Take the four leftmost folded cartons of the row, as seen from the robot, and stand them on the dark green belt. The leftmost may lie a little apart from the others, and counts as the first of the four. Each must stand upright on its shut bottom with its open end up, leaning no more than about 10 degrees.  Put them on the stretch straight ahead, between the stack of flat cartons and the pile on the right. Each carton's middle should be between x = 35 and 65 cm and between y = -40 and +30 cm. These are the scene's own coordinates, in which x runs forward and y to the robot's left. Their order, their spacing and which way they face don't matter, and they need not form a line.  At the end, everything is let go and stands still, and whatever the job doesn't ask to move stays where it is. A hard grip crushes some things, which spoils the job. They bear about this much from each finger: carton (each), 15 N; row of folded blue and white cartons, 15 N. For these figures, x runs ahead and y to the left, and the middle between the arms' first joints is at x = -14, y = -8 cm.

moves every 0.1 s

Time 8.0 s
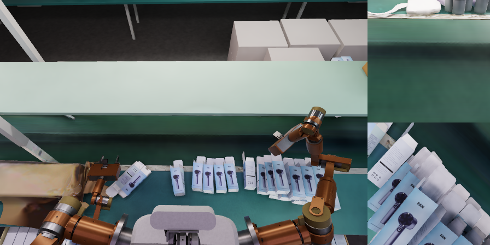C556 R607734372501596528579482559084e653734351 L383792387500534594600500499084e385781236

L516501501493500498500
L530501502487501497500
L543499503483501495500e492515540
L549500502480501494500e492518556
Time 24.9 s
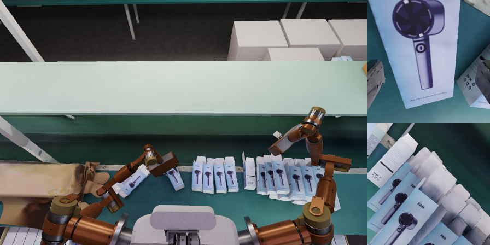C556 R607734372501596528579482559084e652734351 L475805364534594490588472540056e390778329

hold
hold
L499501502499499500523
L497502504499498500523
L497502504500498500505
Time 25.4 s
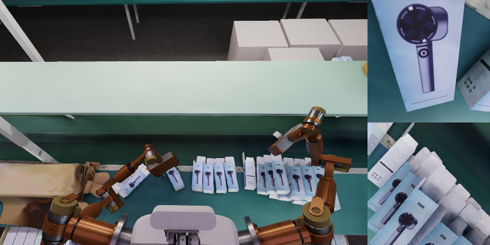C556 R607734372501596528579482559084e652734351 L474806365534594490587473541079e390778329

L497502504500498499500
L502511501e492499501
L506520499e494500499
L507521498
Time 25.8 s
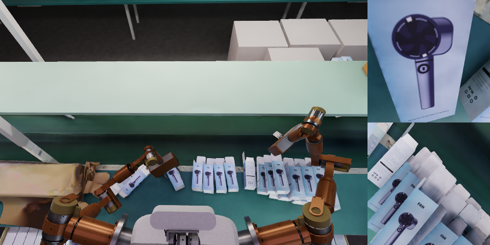C556 R607734372501596528579482559084e652734351 L475810365535593490586472543079e388778328

L507520498
L507519498
L507518498
L504510498
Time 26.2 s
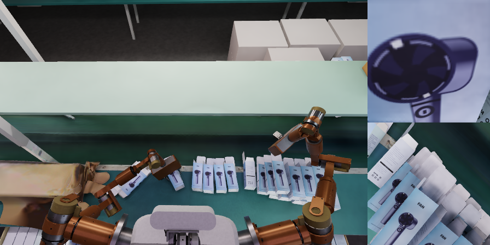C556 R607734372501596528579482559084e652734351 L478819365534593490586473544079e388780326

L500503499e496498503
Le496497505
hold
hold
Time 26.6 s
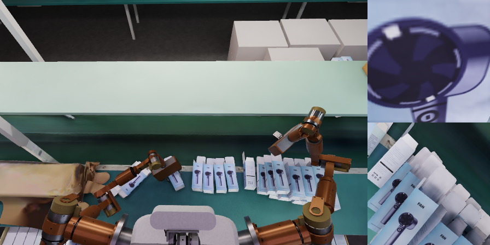C556 R607734372501596528579482559084e652734351 L478820364535593490586473543079e387779326

hold
L500500500500500500495
L500500500500500500495
L500500500500500501495
L500500500500500501495
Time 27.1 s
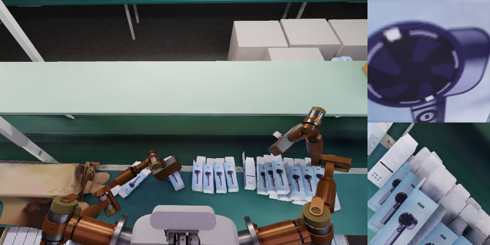C556 R607734372501596528579482559084e652734351 L478820364534593490586473543072e388779326

L501499500500500500495
L500500500500500500495
L500500500500500500495
L500500500500500500495
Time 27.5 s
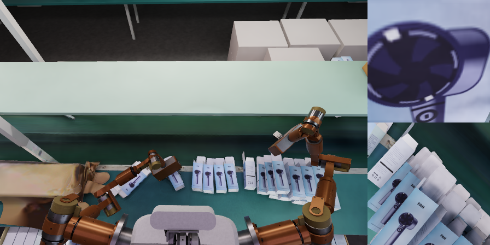C556 R607734372501596528579482559084e652734351 L478820364534593490586473543066e388779326

L500500500500500500495
L500500500500500500495
L500500500500500500495
L500500500500500500495
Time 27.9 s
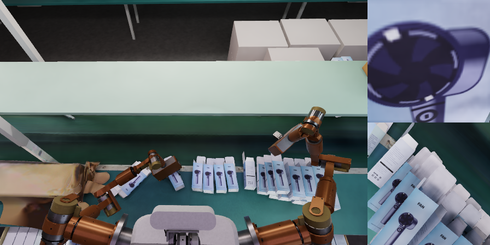C556 R607734372501596528579482559084e652734351 L478820364534593490586473543060e388779326

L500500500500500500495
hold
hold
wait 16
L498487499
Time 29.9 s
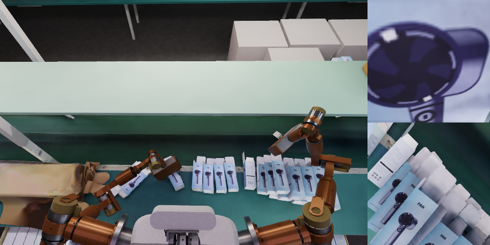C556 R607734372501596528579482559084e652734351 L478819364534593490586473543058e388779326

L496474498
L495469497
L494468497
L497482499
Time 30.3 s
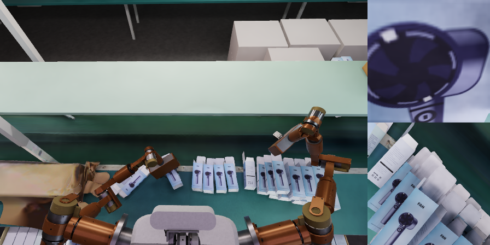C556 R607734372501596528579482559084e652734351 L476807363534593490586473543058e388778330

L500496501
hold
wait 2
L495496508506500503500
L491492517512500506500
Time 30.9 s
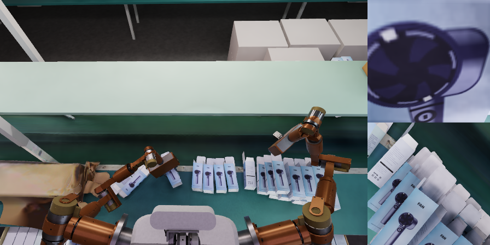C556 R607734372501596528579482559084e652734351 L475806364533594493586473542058e388777331

L488491524517500508500
L485490530520500510500
L483492533521500510500
L483494534521501510500
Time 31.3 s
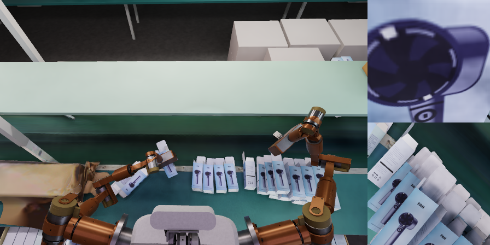C556 R607734372501596528579482559084e652734351 L468802378518595525591474533058e385773337

L482496534521501510500
L482498535521500510500
L481499536521500510500
L481499536521500510500e490498500
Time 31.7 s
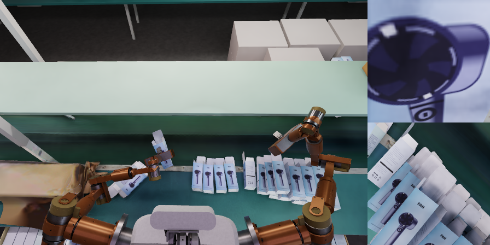C556 R607734372501596528579482559084e652734351 L461800394506583555594477525058e380770340

L481499536520500511500e491500498
L482499535520500510500
L481499535521500510500
L481499535521501511500
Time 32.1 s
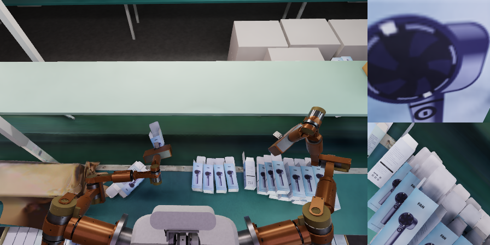C556 R607734372501596528579482559084e652734351 L453800410495562579597485518058e375769340

L481499535520501511500
L481499535520500510500
L482501535521500510500e496501497
L483502535521501510500e499502497
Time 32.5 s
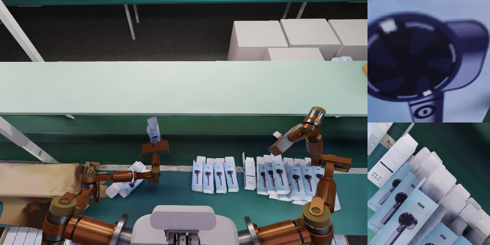C556 R607734372501596528579482559084e652734351 L446799426488532594599494514058e373767341

L488513525513500506500
L494525515506500504500
L496522508502500502500
L501517501
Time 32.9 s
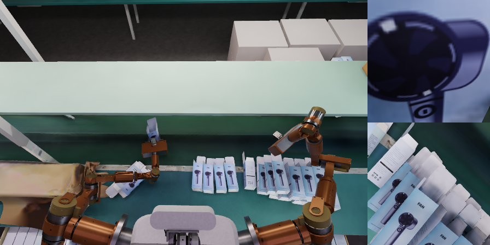C556 R607734372501596528579482559084e652734351 L443808432487523596599498514058e374768340

L500509500
hold
hold
hold
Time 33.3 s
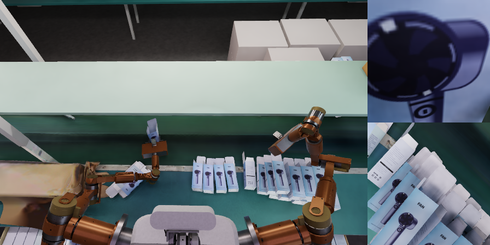C556 R607734372501596528579482559084e652734351 L443810432486523596599498514058e374769339

L500500500500500500527
L501500499500500500527
L503494486500500500509
L504489473
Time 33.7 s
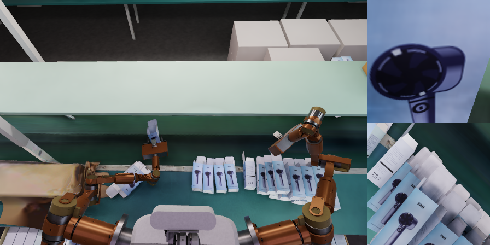C556 R607734372501596528579482559084e652734351 L444807428487523596599497514084e374769338

L509488466497501499500
L514486462494502499500
L523487468486504497500
L531488474480506496500e509505496
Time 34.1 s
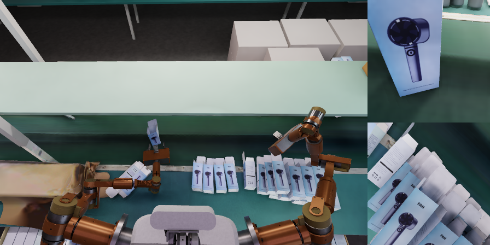C556 R607734372501596528579482559084e652734351 L451803413492538592599498510084e374771336

L533488477479506495500e515504499
L533489479478506495500
L534490481478507495500
L534492482478507495500
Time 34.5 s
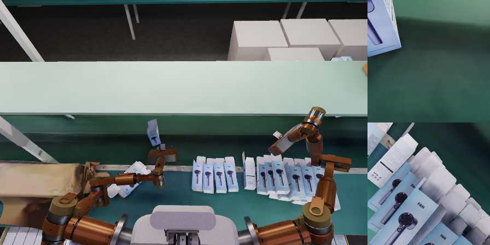C556 R607734372501596528579482559084e652734351 L465799404503567574600493502084e382771338

L535495483478507495500
L535496484479506495500e531497508
L534497484479506495500e532496508
L534499484478507495500
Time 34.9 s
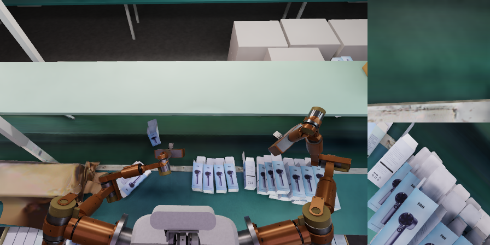C556 R607734372501596528579482559084e652734351 L479798396514587547599486495084e395769342

L534499486478507495500
L534499486478506495500
L534499486478506495500
L534500487479507495500
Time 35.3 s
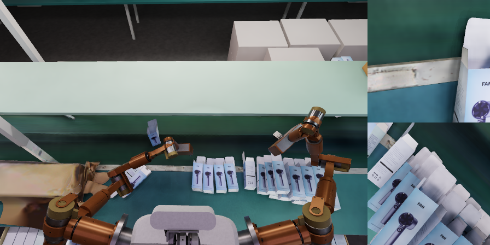C556 R607734372501596528579482559084e652734351 L493798390523596513597478492084e406764347

L520499493488504497500e511486513
L506498499e499492509
hold
hold
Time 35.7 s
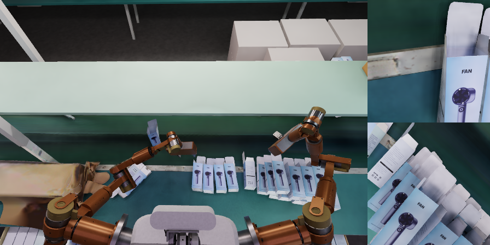C556 R607734372501596528579482559084e652734351 L498797389526596506596475491084e409761350

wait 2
L503515501
L507531502
L509539502
L510542503500499500500e501503496
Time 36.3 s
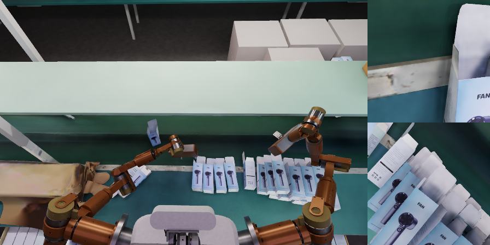C556 R607734372501596528579482559084e652734351 L500811390525597507597475491084e409763348

L504536502e496501499
L497528501
L485514497500495500500
L474503492500490500500
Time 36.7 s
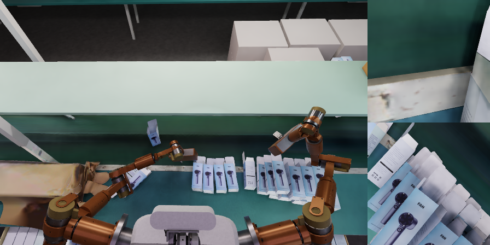C556 R607734372501596528579482559084e652734351 L498820389525596508597475497084e406765345

L470501488500485501500
L470502485500481501500e473513486
L474496485500484500500e476509489
L477489488500487500500
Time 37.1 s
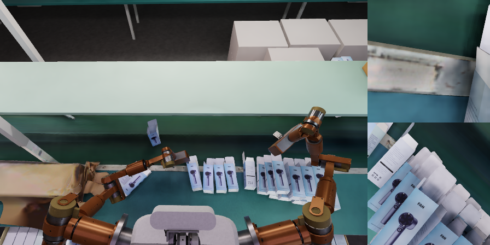C556 R607734372501596528579482559084e652734351 L486818384522597514595475521084e397770341

L492477488498493499500
L505466488496500499500
L522470479490503497500
L536478470486504495500
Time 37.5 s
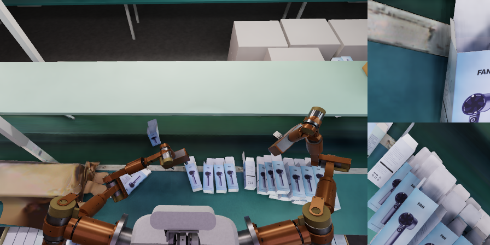C556 R607734372501596528579482559084e652734351 L489807376524597503594476525084e400769342

L540481467485504495500
L540481467485504495500e526486512
L523489482492503497500e511489511
L505496497
